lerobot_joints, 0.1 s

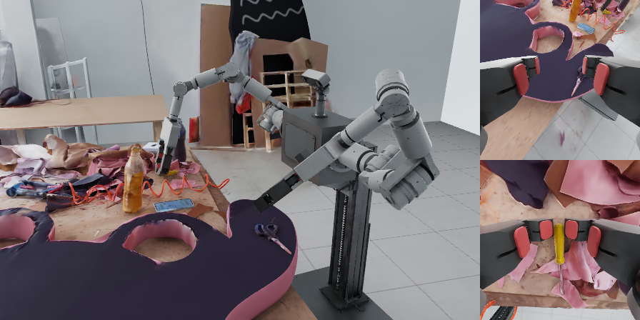R joints 38 57 95 55 -21 55 -16, 651 -553 20, 29 -1 -96, -3 -100 0, 3. L joints -51 30 -3 -57 -126 112 32, 521 451 306, 38 -59 -71, -84 -54 0, 106. Torso joints 575. Base. Head 0 36. Camera 1035 1460 831, -36 -87 -34, -92 38 0
{"right_j1.pos": 38.0, "right_j2.pos": 57.2, "right_j3.pos": 95.5, "right_j4.pos": 55.5, "right_j5.pos": -20.8, "right_j6.pos": 54.7, "right_j7.pos": -15.6, "right_grip.pos": 3, "left_j1.pos": -51.0, "left_j2.pos": 29.9, "left_j3.pos": -3.3, "left_j4.pos": -57.1, "left_j5.pos": -126.3, "left_j6.pos": 112.0, "left_j7.pos": 31.9, "left_grip.pos": 100, "t1.pos": 574.5, "forward.pos": 0.0, "left.pos": 0.0, "turn_left.pos": 0.0, "pan.pos": 0.0, "tilt.pos": 35.5}

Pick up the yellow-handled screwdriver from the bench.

{"right_j1.pos": 40.3, "right_j2.pos": 57.8, "right_j3.pos": 95.1, "right_j4.pos": 55.4, "right_j5.pos": -20.9, "right_j6.pos": 56.8, "right_j7.pos": -14.6, "right_grip.pos": 0, "left_j1.pos": -51.0, "left_j2.pos": 29.9, "left_j3.pos": -3.8, "left_j4.pos": -61.8, "left_j5.pos": -126.6, "left_j6.pos": 110.5, "left_j7.pos": 29.0, "left_grip.pos": 100, "t1.pos": 574.5, "forward.pos": 0.1, "left.pos": 0.0, "turn_left.pos": 0.1, "pan.pos": 0.0, "tilt.pos": 35.4}
